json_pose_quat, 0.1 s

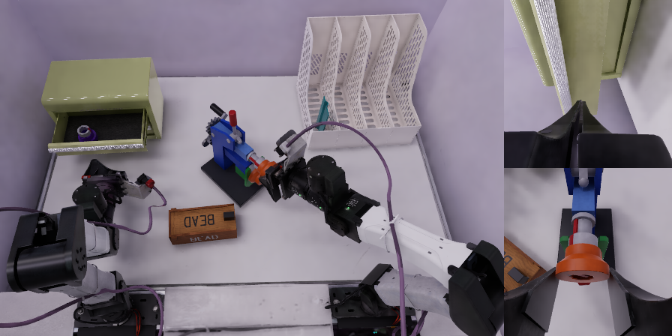R 278 -63 176, 70 63 -32, 67 -74 1, 53. L 349 384 118, 98 6 -17, -17 -1 -99, 0. Camera -165 16 952, 51 -4 -86, -4 -100 2
{"right": {"position": [0.278, -0.063, 0.176], "rotation": [0.206, -0.758, -0.295, -0.544], "gripper": 0.053}, "left": {"position": [0.349, 0.384, 0.118], "rotation": [0.471, -0.557, 0.523, -0.442], "gripper": 0.000}}

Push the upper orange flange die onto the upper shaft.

{"right": {"position": [0.286, -0.058, 0.174], "rotation": [0.203, -0.759, -0.295, -0.543], "gripper": 0.042}}
